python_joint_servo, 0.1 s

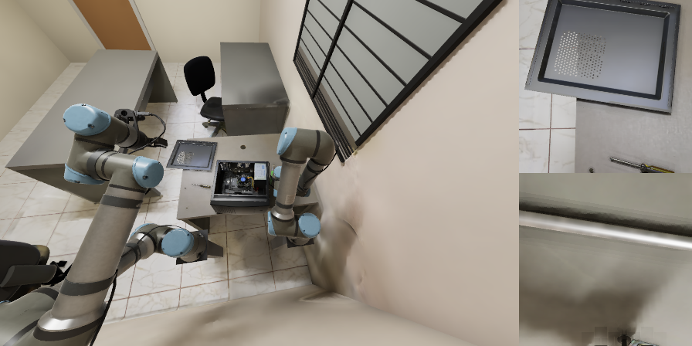R joints 78 -52 147 -211 -112 -144, 420 -367 28, 31 -43 -85, 81 59 -1, 18. L joints 72 -125 110 -101 -81 -16, 379 373 519, 47 1 -88, 0 -100 -1, 88. Camera -110 5 1075, 48 -12 -87, -13 -99 6
right.servo_j([1.356, -0.909, 2.569, -3.677, -1.960, -2.507])
right.gripper.move(0.018)
left.servo_j([1.259, -2.182, 1.921, -1.755, -1.410, -0.281])
left.gripper.move(0.088)

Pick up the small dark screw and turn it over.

right.servo_j([1.357, -0.896, 2.565, -3.688, -1.960, -2.507])
right.gripper.move(0.017)
